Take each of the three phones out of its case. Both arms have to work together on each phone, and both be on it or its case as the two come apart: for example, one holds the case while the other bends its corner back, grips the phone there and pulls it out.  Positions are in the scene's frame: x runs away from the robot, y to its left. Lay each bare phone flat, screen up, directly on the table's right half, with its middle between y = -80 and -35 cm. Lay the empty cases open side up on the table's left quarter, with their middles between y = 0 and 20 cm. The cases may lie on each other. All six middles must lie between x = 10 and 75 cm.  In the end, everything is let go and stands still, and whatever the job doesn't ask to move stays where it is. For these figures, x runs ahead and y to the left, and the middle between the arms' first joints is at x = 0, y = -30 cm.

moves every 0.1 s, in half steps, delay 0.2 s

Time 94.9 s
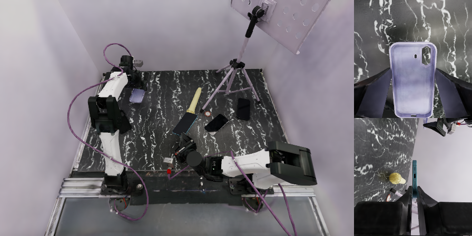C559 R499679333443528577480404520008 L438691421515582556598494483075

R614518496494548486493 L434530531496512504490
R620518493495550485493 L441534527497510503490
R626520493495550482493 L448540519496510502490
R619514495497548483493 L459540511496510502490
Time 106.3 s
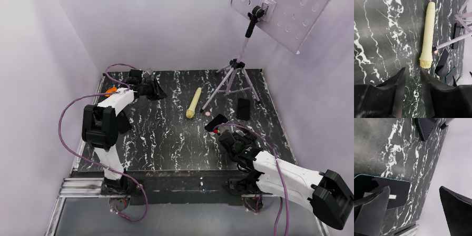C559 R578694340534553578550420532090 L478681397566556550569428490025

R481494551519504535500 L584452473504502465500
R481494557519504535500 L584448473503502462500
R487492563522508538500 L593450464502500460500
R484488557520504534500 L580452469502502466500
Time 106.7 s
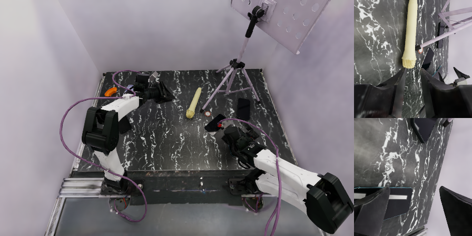C559 R581695344533555577561426527090 L489678392572548550559419492025

R483482570526506542500 L555454483505502474500
R485476582531510549500 L526458502508500483500
R492474598535518556500 L510466507507500490500
R490468609538520559500 L506474503506500494500
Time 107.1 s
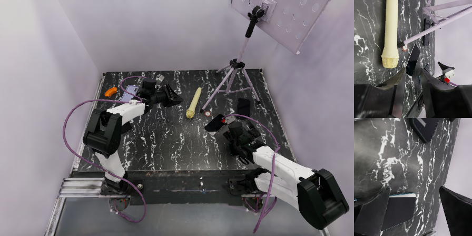C559 R584698348532559574571433522090 L500676387578539549548412493025

R487464615541520561500 L506480500504502496500
R488460616544520561500 L506480500504502496500
R490454618547520561500 L504482498504502496500
R491454619545520560500 L504484498
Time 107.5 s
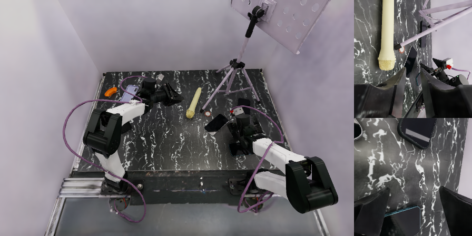C559 R588701356531563571585448509090 L500674388579536550546411493025

R485454596541512544500 L504488498
R486452592540512542500 L503496497
R488452588539510537500
R493454591538512539500
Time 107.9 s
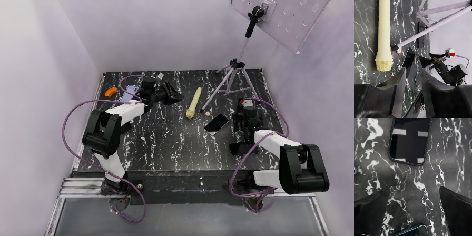C559 R591702365527564572594467493090 L500672388579534551544411491025

R495452581536508529500
R492450575534506525500
R490448571533504523500
R493448574532506522500
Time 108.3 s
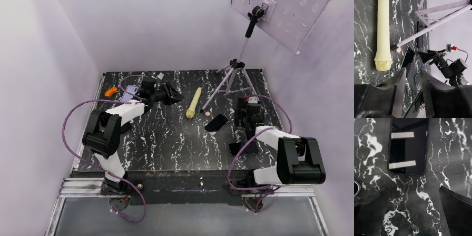C559 R592703370524564573597480485090 L500672388580534550544411491025

R496448571533506521500
R494450569532506519500
R497452567532506519500
R497450567531506516500
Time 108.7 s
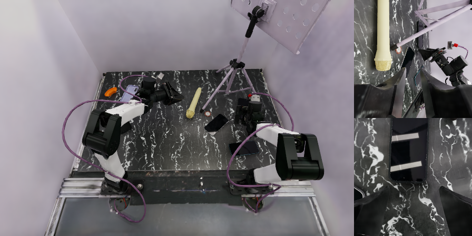C559 R593703373523564573597488481090 L500672388580534550544411491025

R496448562531502513500
R493448557530500509500
R493448554530498506500
R494448552528498505500
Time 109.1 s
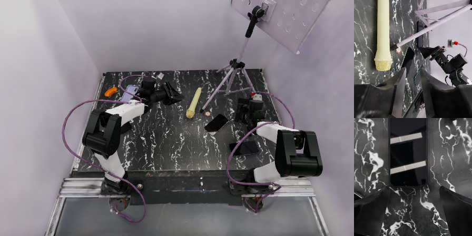C559 R594703375522564574597494477090 L500672388580534550544411491025

R494448552527498504500
R494450550527498504500
R495452545524498504500
R496462535520500502500
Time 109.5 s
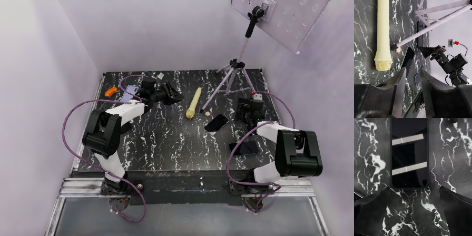C559 R593702376521563575597496477090 L500672388580534550544411491025

R498474523516500501500
R500482514510500501500
R500492506
hold
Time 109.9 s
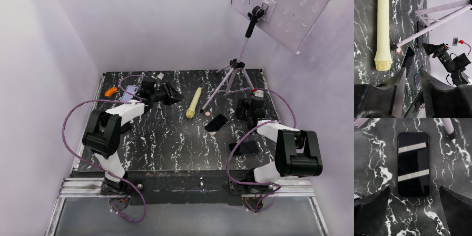C559 R593697381520556580597499477090 L500672388580534550544411491025

hold
R501502496
R501502496
R501502496
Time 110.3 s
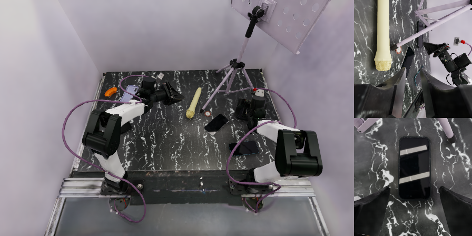C559 R593696382519555581597500477090 L500672388580534550544411491025

R500502497
R500502497
R500502497
R500502497
R500502497
R500502497
hold
R500502497
R500502497
R502518507500502500500
R502532516503502503500
R500534517
R503538520
R503532520
R505530521
R503526517
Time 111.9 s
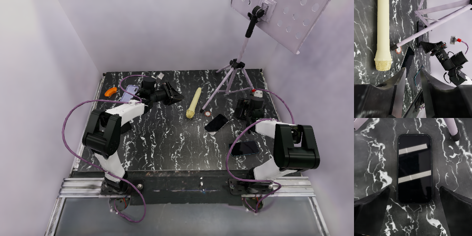C559 R593701383519556581597500476090 L500672388580534550544411491025

R502520516
R502516516
R503516517
R502520516
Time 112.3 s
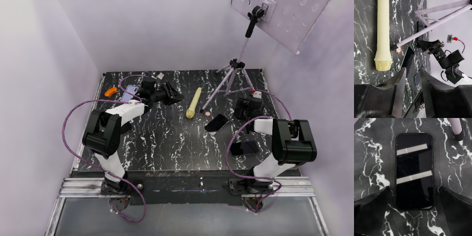C559 R594704385520556581597500476090 L500672388580534550544411491025

R503520517
R502512516
R502506516
R500504511
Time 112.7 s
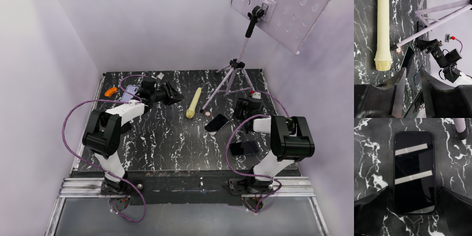C559 R594707386520556581597501476090 L500672388580534550544411491025

R500504508
R500506508
R500504508
R502504507
